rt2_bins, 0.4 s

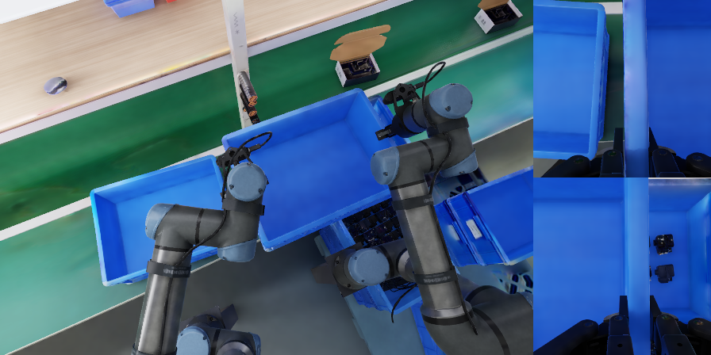R 344 -481 412, 25 0 -97, 1 -100 0, 18. L 347 -17 411, 25 0 -97, 0 -100 0, 18. Camera 91 20 1270, 29 -12 -95, -39 -92 0

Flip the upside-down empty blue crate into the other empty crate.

0 128 145 128 128 128 128 255 128 145 128 128 128 128 255
